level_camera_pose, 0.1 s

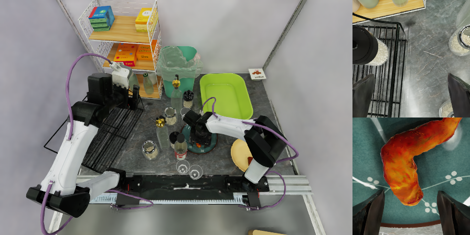R 105 834 316, 5 99 16, 98 -1 -21, 59. L -215 553 423, 21 55 81, 95 7 -29, 82. Camera 859, -2 86 50, 100 2 0
R526709329505599516598499479059 L446638356521555581595507471082

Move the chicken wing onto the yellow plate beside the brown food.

R526709329505599516598499479054 L446638356521555581595507471083
